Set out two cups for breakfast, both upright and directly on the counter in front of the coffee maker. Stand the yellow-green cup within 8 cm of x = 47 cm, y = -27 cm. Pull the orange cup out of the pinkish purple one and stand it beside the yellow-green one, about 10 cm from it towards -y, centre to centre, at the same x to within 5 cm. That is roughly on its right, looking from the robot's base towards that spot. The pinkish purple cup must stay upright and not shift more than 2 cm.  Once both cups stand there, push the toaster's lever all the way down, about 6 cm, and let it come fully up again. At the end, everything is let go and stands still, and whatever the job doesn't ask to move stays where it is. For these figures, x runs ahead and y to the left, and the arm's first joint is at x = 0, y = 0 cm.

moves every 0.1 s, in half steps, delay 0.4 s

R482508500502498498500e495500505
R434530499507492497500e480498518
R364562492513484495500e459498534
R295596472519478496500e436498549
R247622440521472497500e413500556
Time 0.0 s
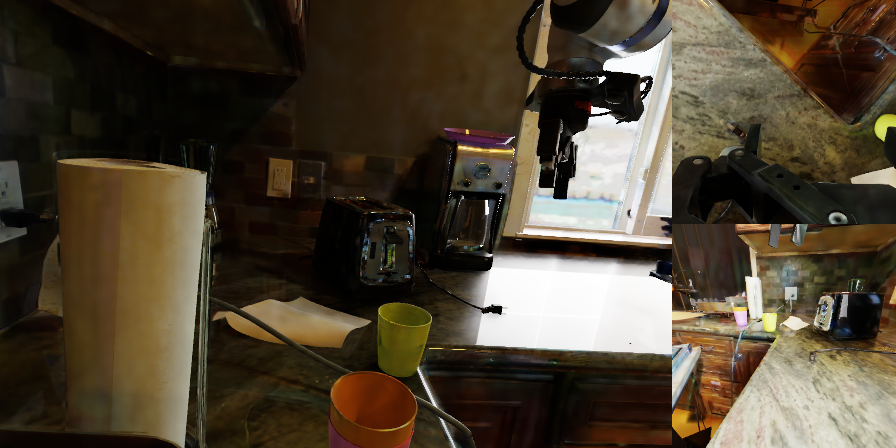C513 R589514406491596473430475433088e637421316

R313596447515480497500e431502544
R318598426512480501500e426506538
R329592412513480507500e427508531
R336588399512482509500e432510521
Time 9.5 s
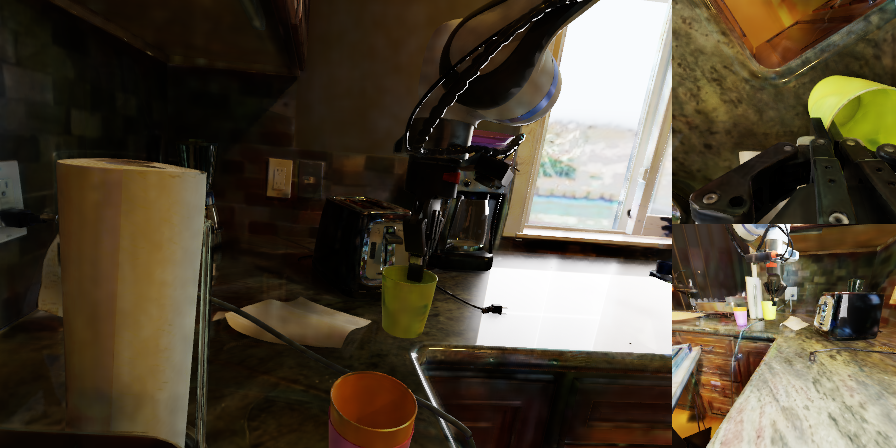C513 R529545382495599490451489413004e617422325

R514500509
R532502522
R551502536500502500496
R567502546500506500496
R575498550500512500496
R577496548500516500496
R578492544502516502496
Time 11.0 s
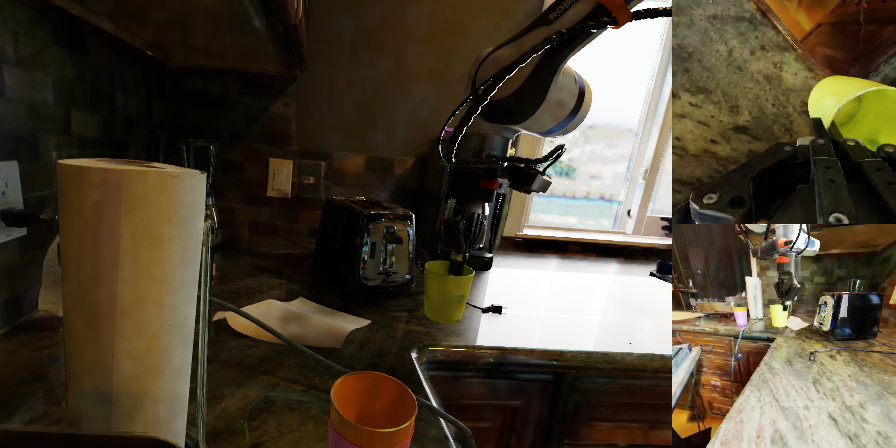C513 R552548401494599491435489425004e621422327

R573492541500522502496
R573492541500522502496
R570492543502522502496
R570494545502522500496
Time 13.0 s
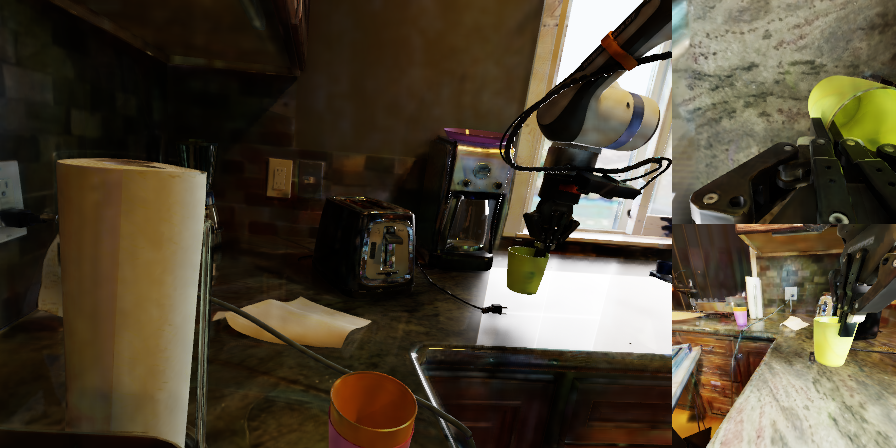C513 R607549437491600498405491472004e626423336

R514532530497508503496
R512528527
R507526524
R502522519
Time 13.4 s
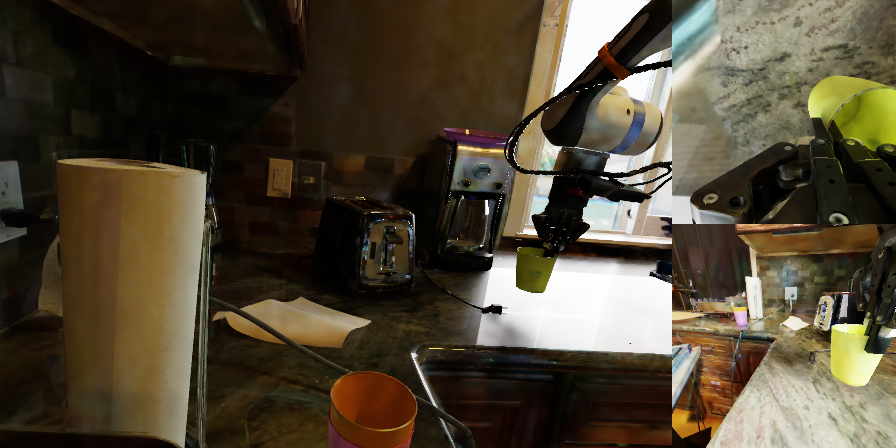C513 R616551443490600499402490483004e625425341

R498518516
R497516514
R497516514
R497512514
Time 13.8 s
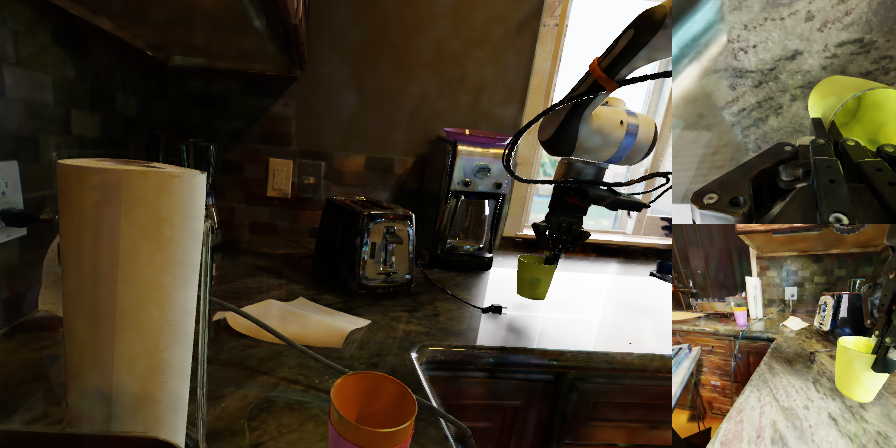C513 R619555445490600498401490486004e624426346

R497510514
R495508513
R493504513
R493502513
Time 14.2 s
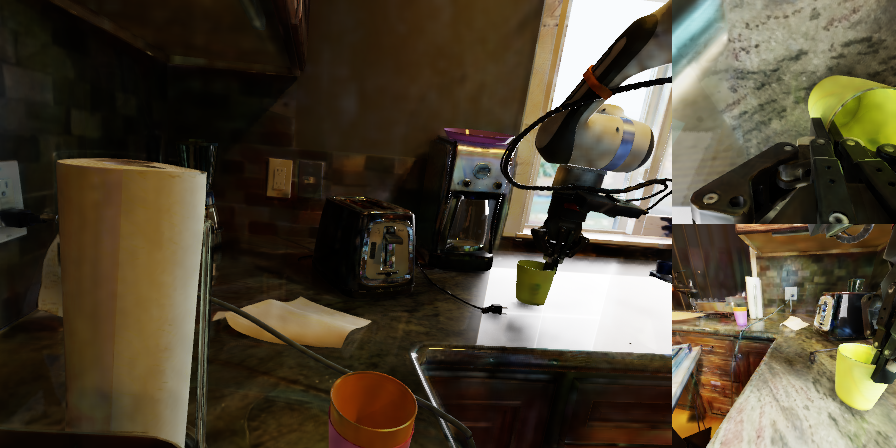C513 R619559446491600498401490486004e622427348

R493502511
R493502511
R493502511
R493502511
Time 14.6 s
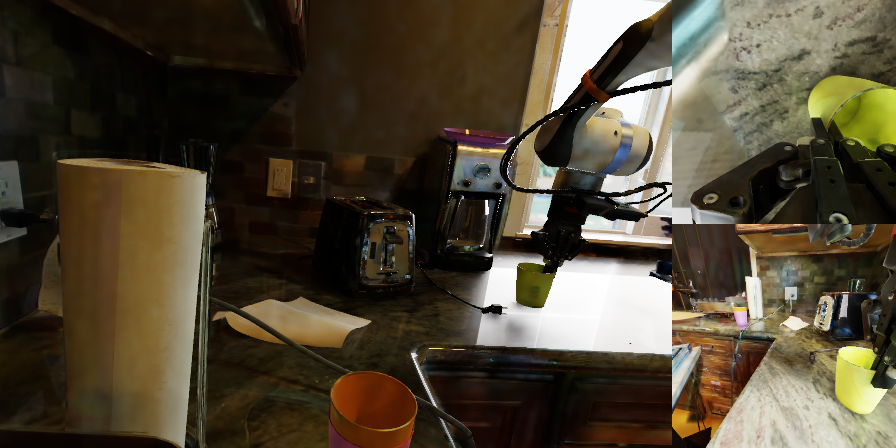C513 R619560446491600498401490486004e622428349

R496500509
R496500507
hold
hold
hold
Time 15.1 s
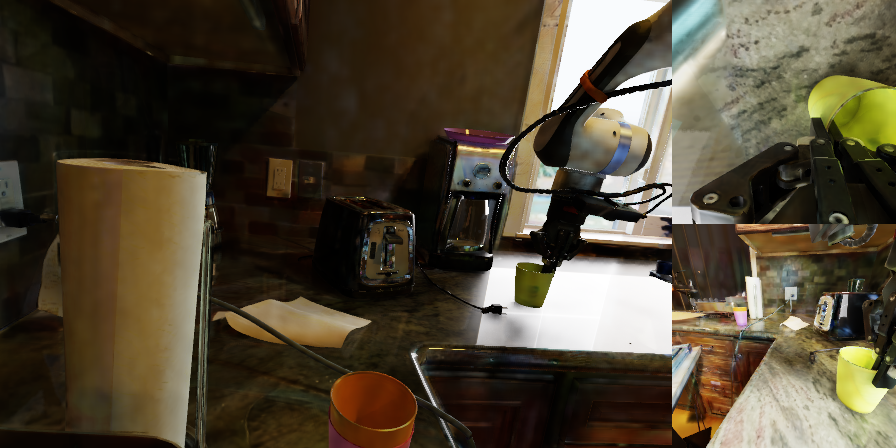C513 R619560447489599498402489486004e622428350

R499500496
R499500496
R499500496
R499500496
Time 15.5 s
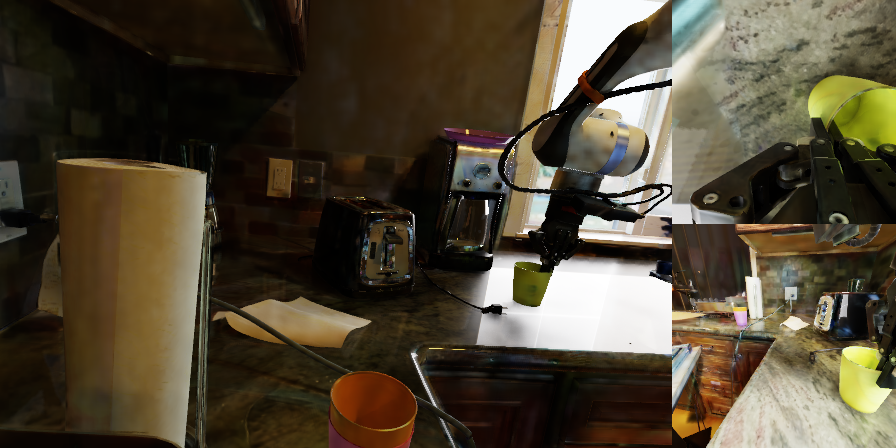C513 R619561448489599499402489485004e621429350

R499500496
R499500496
R499500496
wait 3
R500498498500500500536
R500498498500500500536
R500490498500500500534
R502482500500500498524
R502460502502500498514
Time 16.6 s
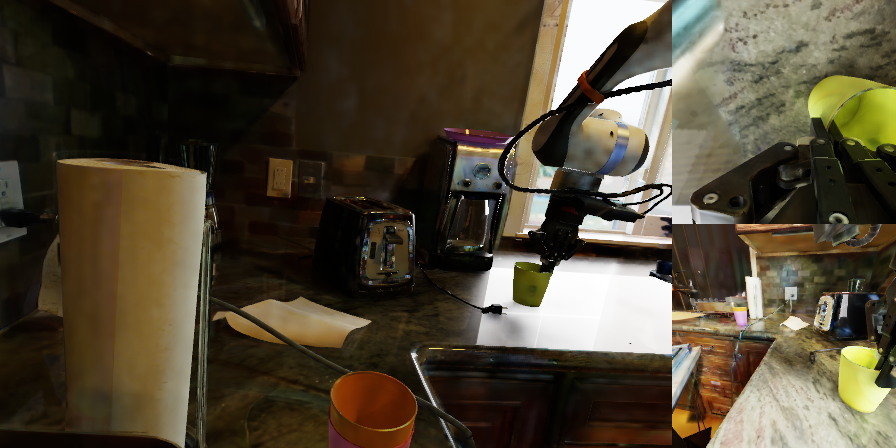C513 R619561448489599498402489485005e621429350

R502440502
R502422500
R504412499
R507430497
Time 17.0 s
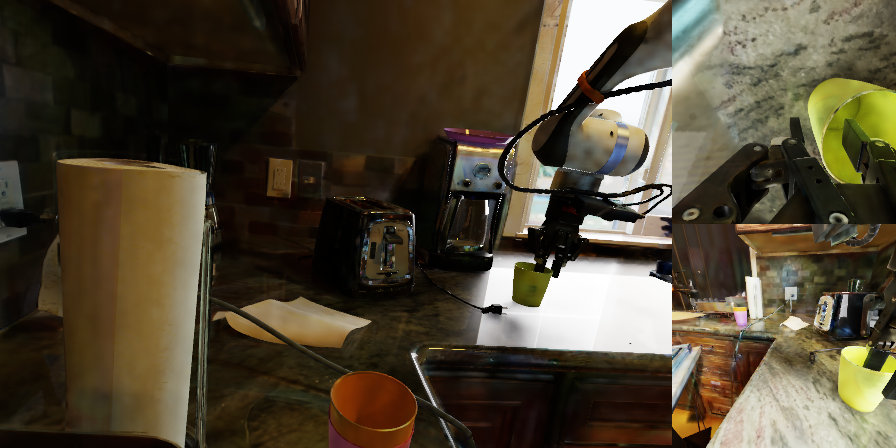C513 R618561447489599497402488485035e621429350

R507452495
R507474495
R507486495
R507492495
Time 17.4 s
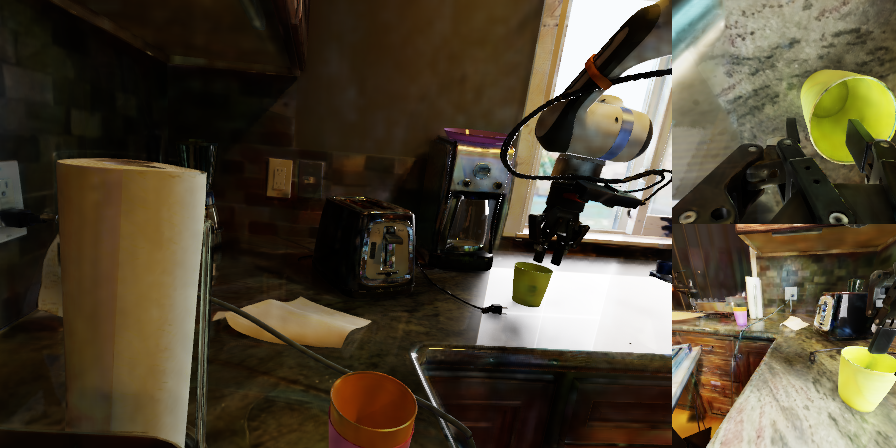C513 R618553448488599498402488484040e623427347

R507492497
R505490497
R501492496
R498492498
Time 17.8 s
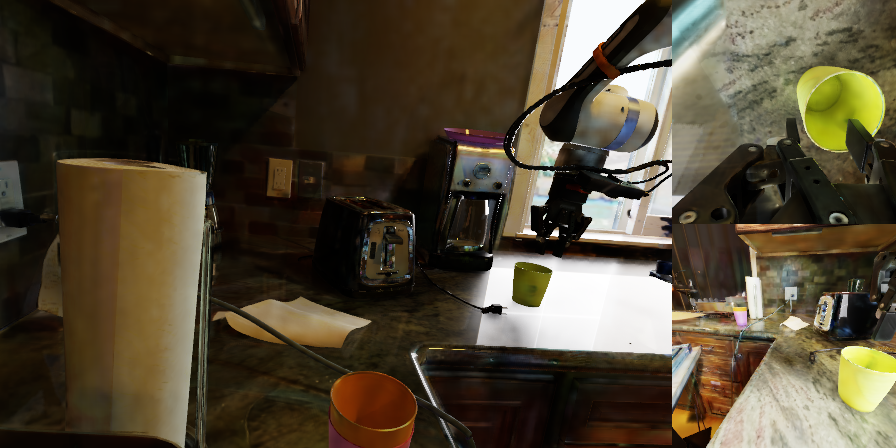C513 R618549448488599498402488484040e624426344

R495496495
R495500495
R497502495
R500504498
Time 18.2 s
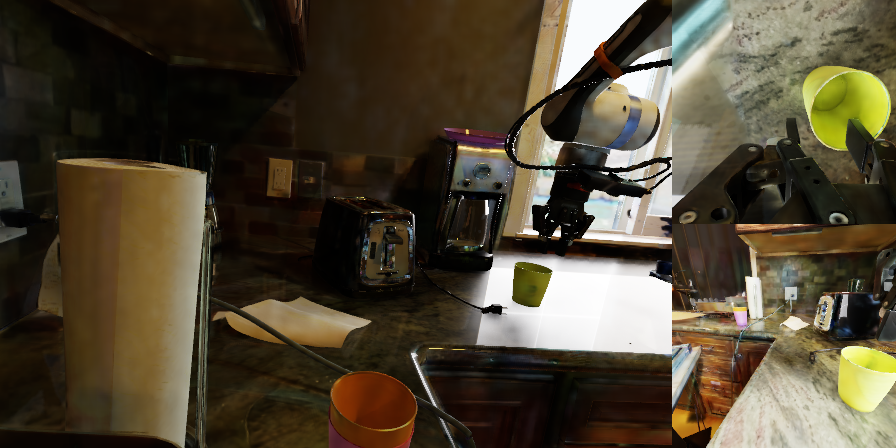C513 R619548448490599498402489485040e625426344

hold
hold
hold
hold
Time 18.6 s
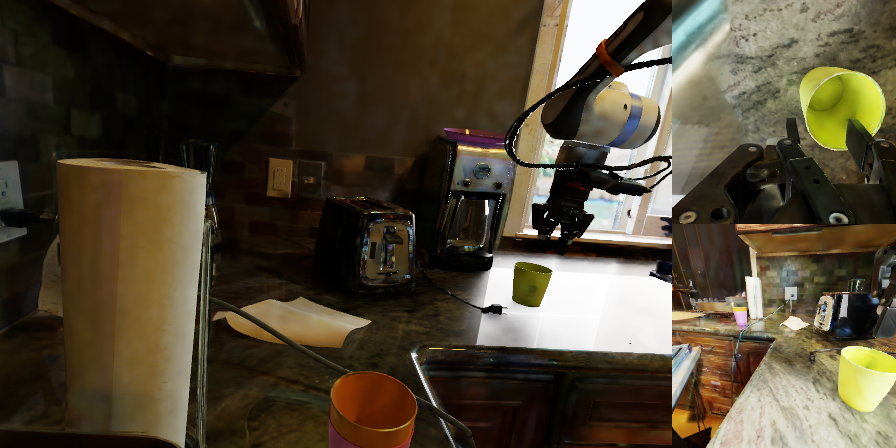C513 R618548447489599498402489485040e625425343

hold
R482500500500496500500e496500501
R428498492500484502500e488500497
R350496472500468502500e476498490
R265492442500448502500e464496479
R307494446498458502500e471496483
R269490408498446502500e469496474
R240486361498434502500e467494464
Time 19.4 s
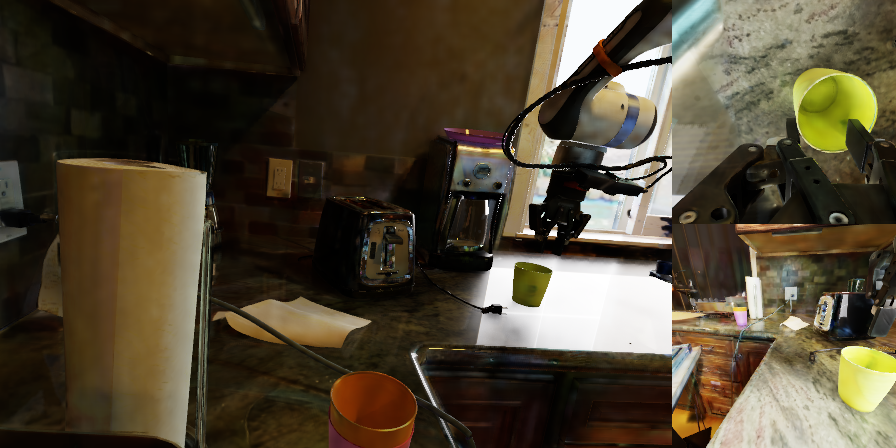C513 R614548447489599498402489482040e624425343

R303486383498448502500e478494470
R268484330498434502500e476492460
R262482275498424500500e478492452
R326484319498440500500e486494462
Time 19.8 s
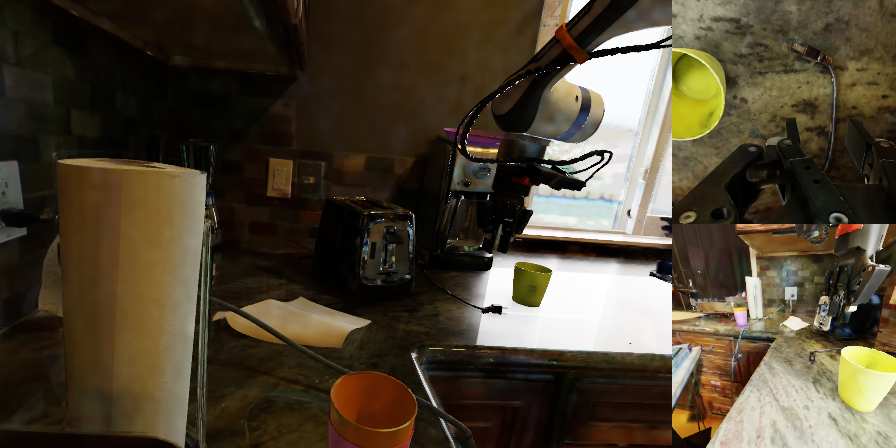C513 R579547437489599495410488457040e618425340

R319482268500432500500e488492454
R338480231500424498500e491492449
R389484294500442498500e497494460
R401484262500438498500e500494457
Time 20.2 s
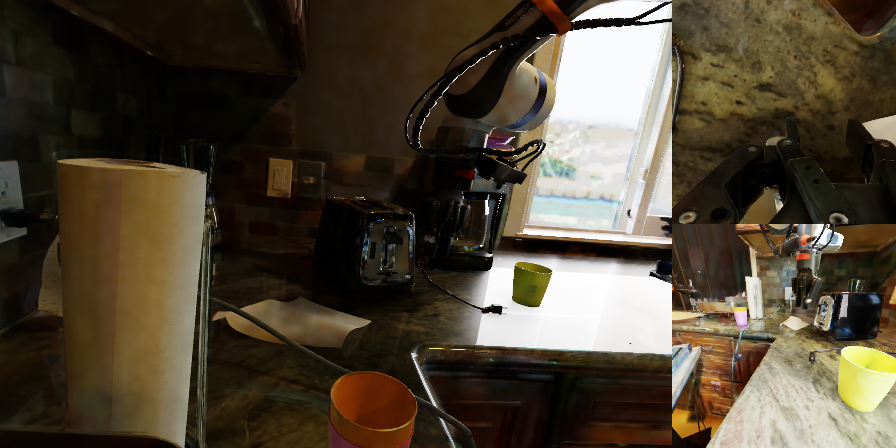C513 R541545410491599491431487429040e613424334

R426484257502438498500e504494458
R443484247502436498500e508494457
R464486270502442498500e511494461
R487490339502460498500e510496474
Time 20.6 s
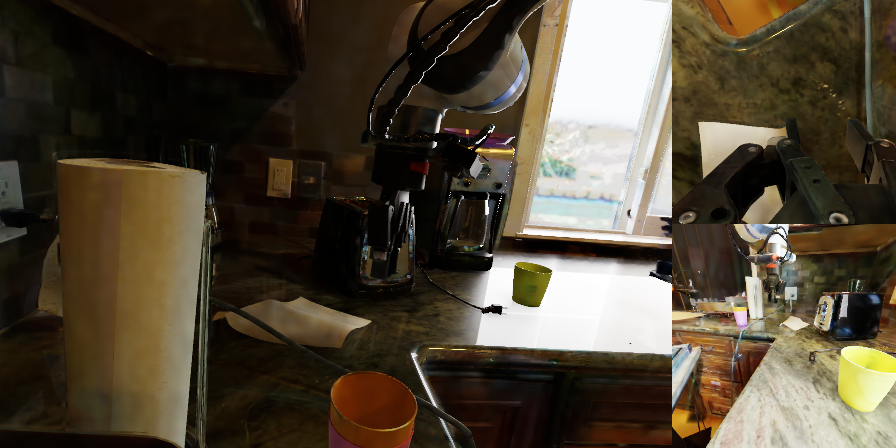C513 R514542372495599489460488409040e611423327

R501494422500480498500e509498488
R508498481500492498500
R509500506
R508500510
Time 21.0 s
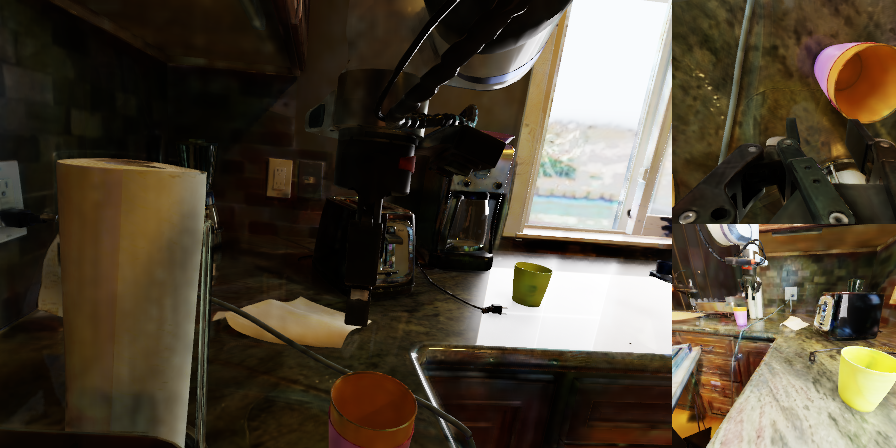C513 R504540335498599489490489401040e611423321

R505500503
R504500501
R504498499
hold
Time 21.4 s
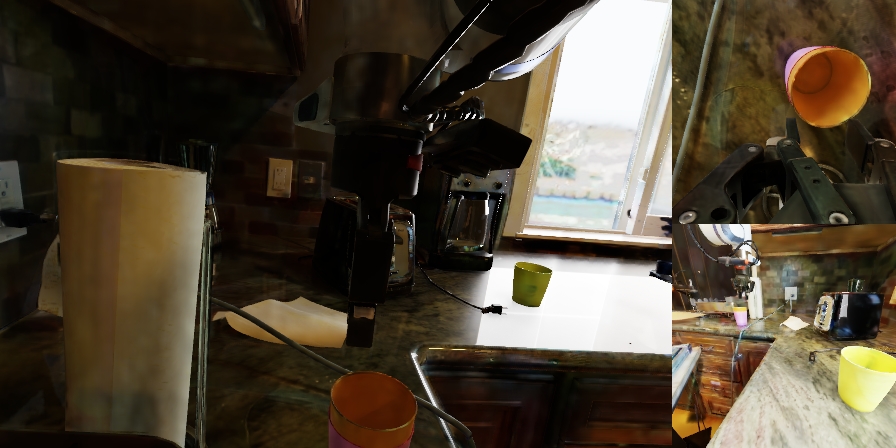C513 R504540328499599490495490401040e612422319

hold
hold
hold
hold
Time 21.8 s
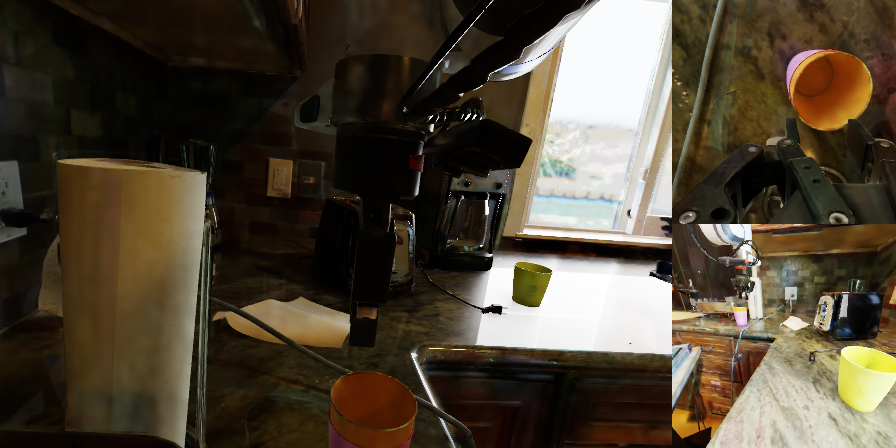C513 R505540328500599489495489401040e612422319

hold
R506518508
R517534514
R519550515
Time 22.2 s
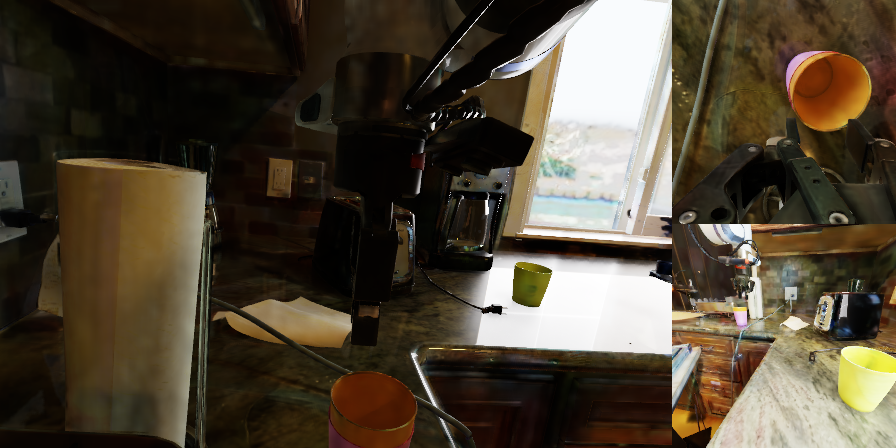C513 R505540328500599489496489401040e612422319

R515556514
R508552510
R499548506
R493542505
R489538504
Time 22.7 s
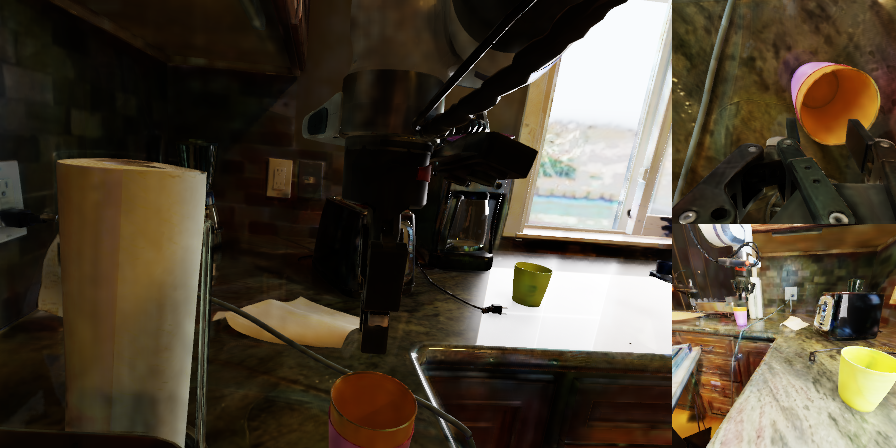C513 R508543330501599489497489401040e612422319

R487536503
R487534503
R487530501
R487528501
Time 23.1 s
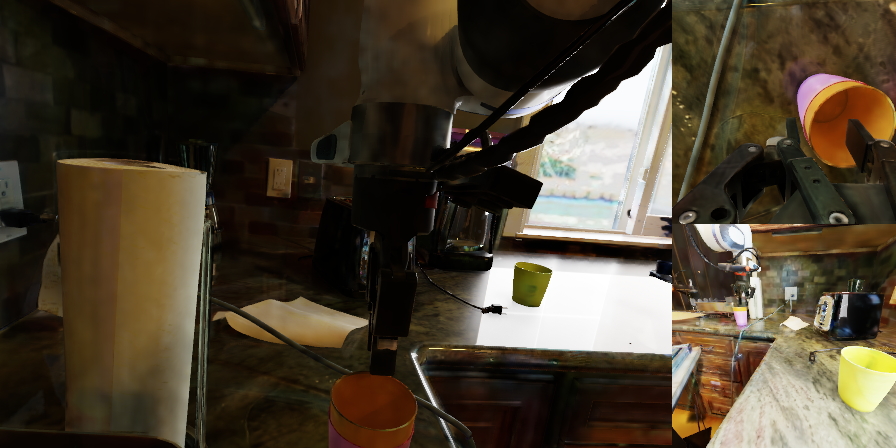C513 R510548331501599490497490401040e611423320

R487526501
R487522501
R487520501
R487516501
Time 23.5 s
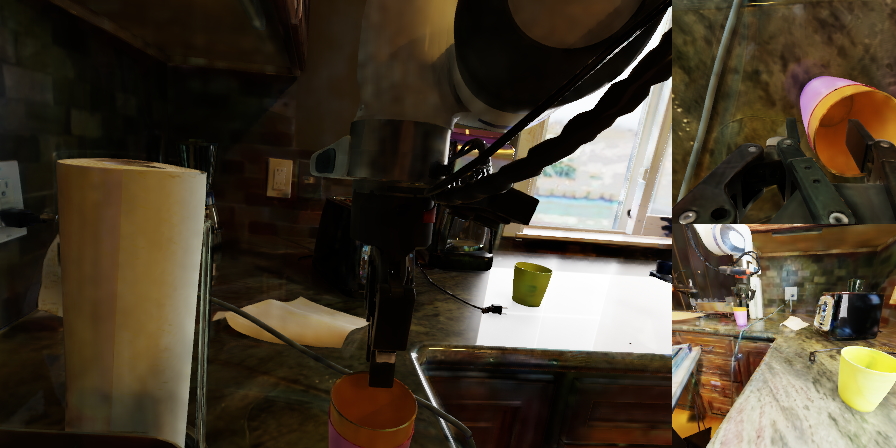C513 R510551331502599490497490401040e609423320

R487514501
R487514501
R487514501
R490512500
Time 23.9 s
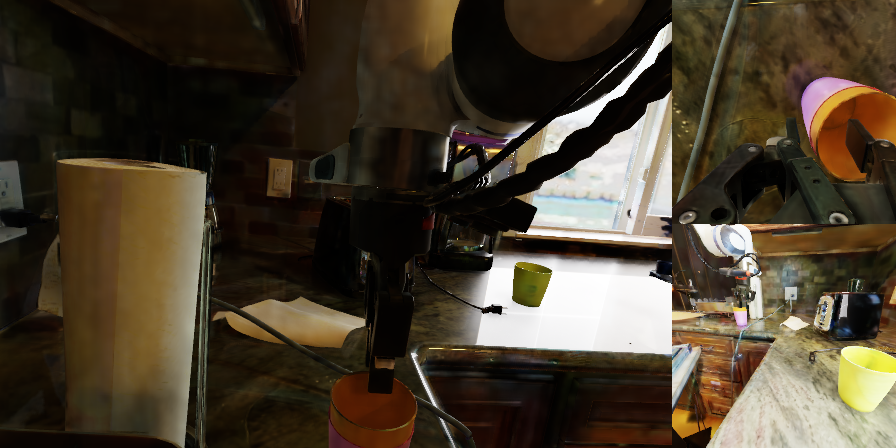C513 R510552331502599490497490401040e608423320

R494510501
R496504501
hold
R498498498
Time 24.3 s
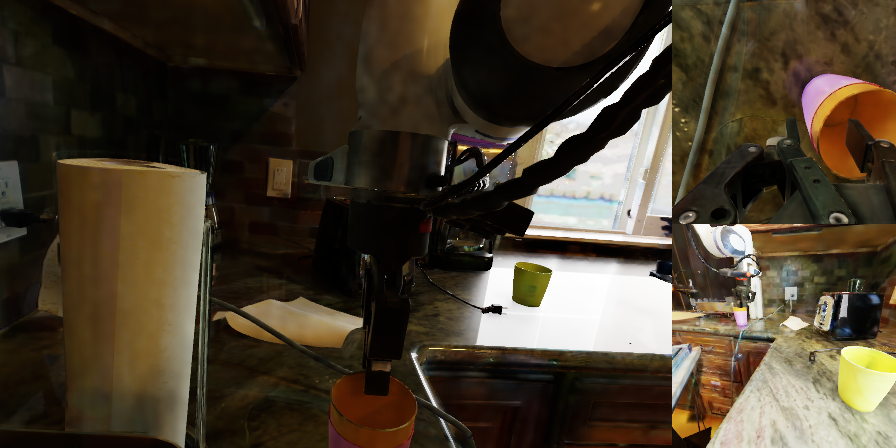C513 R509553331501599490497490401040e608423320

R498496498
R498496498
R498496498
hold
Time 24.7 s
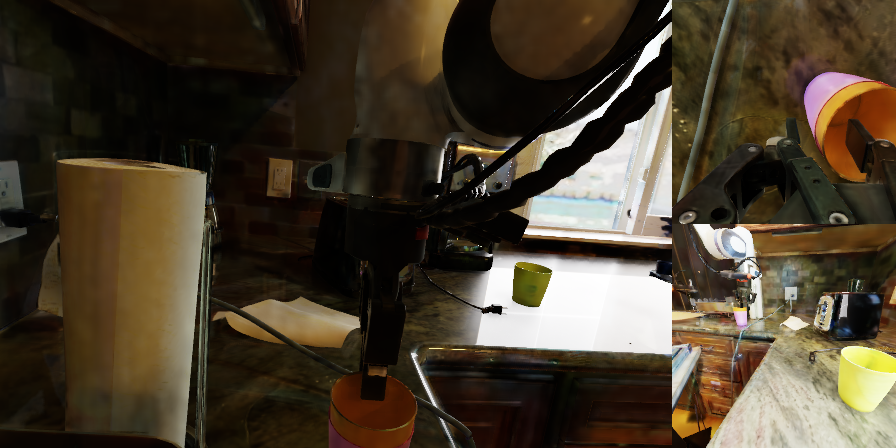C513 R509555331500599489496489401040e607424321

hold
hold
hold
hold
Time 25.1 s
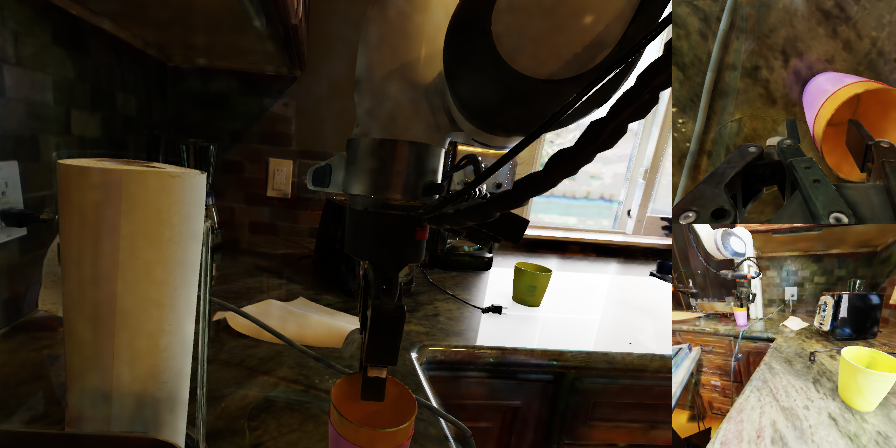C513 R508555331500599489496489401040e607424321

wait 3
R502498500500500500460
R502498500500500500460
R502498500500500500463
R502498500500500500474
R502498500500500500484
R502498500500500500494
R502492498
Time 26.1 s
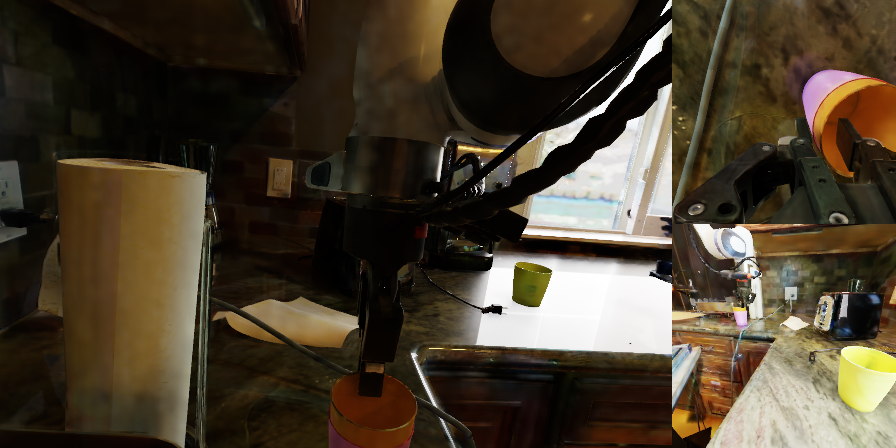C513 R508554331500599489496489401021e607424321

R502484498
R502464498
R504448499
R502416500
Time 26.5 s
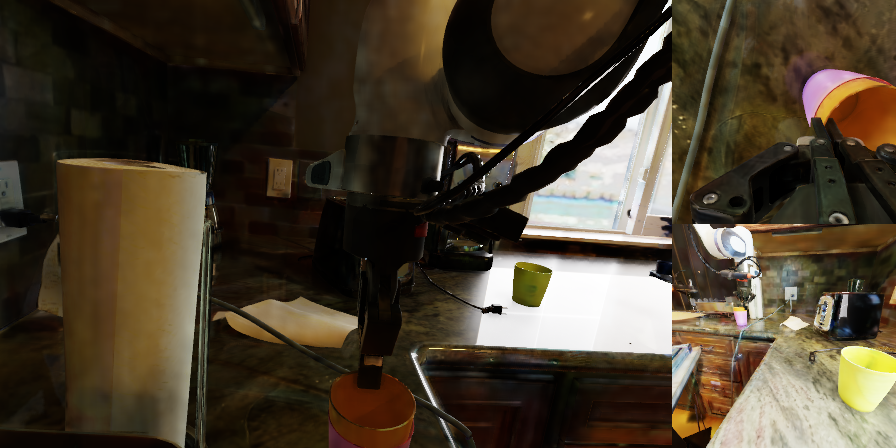C513 R508554331499599489496489401004e607424321

R504394501
R523392499
R544400498
R543436500
